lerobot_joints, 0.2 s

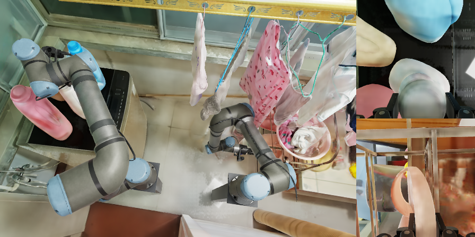R joints -65 -196 -85 -81 27 272, 337 -524 419, -7 -100 0, 0 0 -100, 25. L joints 124 -97 95 -98 -88 33, 325 666 1215, 16 12 -98, 4 -99 -11, 58. Camera -128 62 2103, 37 5 -93, 14 -99 0
{"right_j1.pos": -65.2, "right_j2.pos": -196.3, "right_j3.pos": -85.1, "right_j4.pos": -81.0, "right_j5.pos": 27.4, "right_j6.pos": 271.9, "right_grip.pos": 28, "left_j1.pos": 124.5, "left_j2.pos": -97.1, "left_j3.pos": 94.5, "left_j4.pos": -98.4, "left_j5.pos": -88.4, "left_j6.pos": 32.6, "left_grip.pos": 66}

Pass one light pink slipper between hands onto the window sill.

{"right_j1.pos": -63.0, "right_j2.pos": -193.2, "right_j3.pos": -89.3, "right_j4.pos": -79.7, "right_j5.pos": 29.6, "right_j6.pos": 271.8, "right_grip.pos": 0, "left_j1.pos": 124.6, "left_j2.pos": -97.2, "left_j3.pos": 94.7, "left_j4.pos": -98.7, "left_j5.pos": -88.5, "left_j6.pos": 32.7, "left_grip.pos": 100}
